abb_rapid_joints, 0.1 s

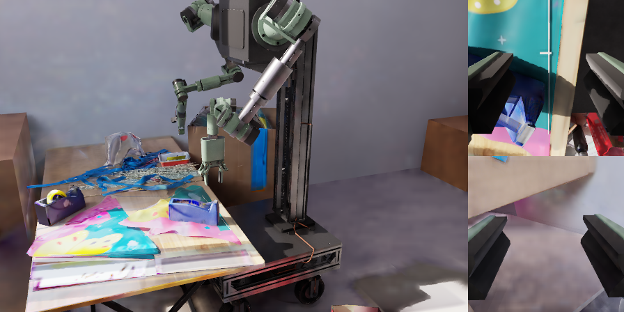R joints 64 -94 -70 -103 -29 85 11, 139 -697 176, -16 -70 -70, -16 -68 71, 52. L joints 52 106 3 -82 -35 84 -20, 222 9 139, 0 -1 -100, -100 3 0, 48. Torso joints 643. Base. Camera 847 1576 869, -39 -85 -34, -91 42 0
T_ROB_R: MoveAbsJ [64.0,-94.1,-69.8,-102.7,-29.4,84.6,11.1], vmax, fine, tool0;
T_ROB_R: g_MoveTo 51.5;
T_ROB_L: MoveAbsJ [52.3,106.5,3.3,-81.5,-34.5,84.0,-20.0], vmax, fine, tool0;
T_ROB_L: g_MoveTo 48.5;
Set_torso [643.1];
Set_base [0.0,0.0,0.0];

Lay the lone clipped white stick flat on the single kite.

T_ROB_R: g_MoveTo 52.3;
T_ROB_L: MoveAbsJ [52.3,105.6,2.8,-83.5,-34.7,85.3,-20.2], vmax, fine, tool0;
T_ROB_L: g_MoveTo 50.2;
Set_base [0.2,0.2,0.0];
